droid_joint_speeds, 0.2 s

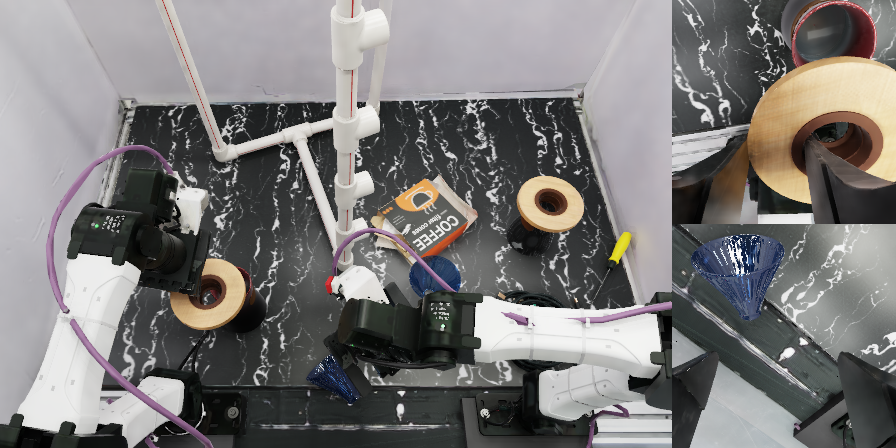R joints 81 77 63 -52 15 37, 68 -23 154, 32 34 -88, 67 -74 -5, 89. L joints -8 61 70 -81 1 3, 164 283 211, 31 -6 -95, -17 -99 0, 40. Camera -171 20 976, 50 2 -86, 1 -100 -2

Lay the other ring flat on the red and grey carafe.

[0.21, 0.17, -0.02, 0.14, 0.09, 0.12, 0.01, 0.00, 0.00, 0.00, 0.00, 0.00, 0.00, 0.73]
